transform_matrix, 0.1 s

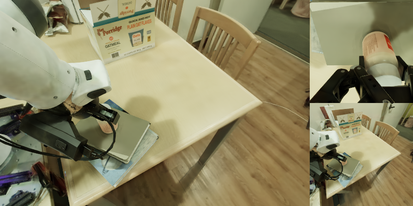R 365 -125 114, 28 20 -94, -59 81 0, 51. Camera 358 -422 508, 31 54 -78, 87 -50 0
matrix: -0.761 -0.586 0.279 0.365 -0.550 0.810 0.202 -0.125 -0.345 0.000 -0.939 0.114; gripper: 0.051

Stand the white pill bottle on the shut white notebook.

matrix: -0.765 -0.579 0.281 0.363 -0.544 0.815 0.200 -0.126 -0.345 0.000 -0.939 0.118; gripper: 0.089
